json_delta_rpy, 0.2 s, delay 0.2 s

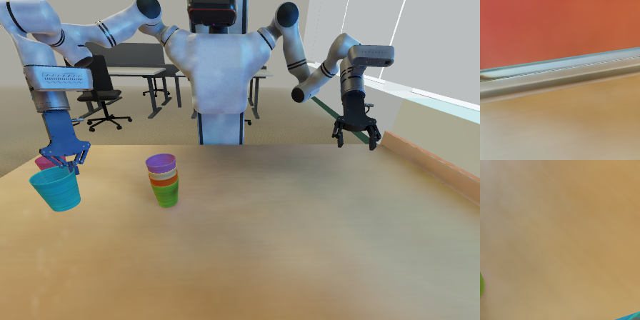R 424 -327 159, 30 14 -94, 73 -67 13, 3. L 421 327 228, 79 -21 -58, -26 -97 0, 64. Camera 857 25 424, -87 6 -48, 6 100 2

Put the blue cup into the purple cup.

{"right": {"position": {"x": 12.9, "y": -21.8, "z": -21.4}, "rotation": {"roll": 0.0, "pitch": -0.1, "yaw": -3.0}, "grip": 0.00}}
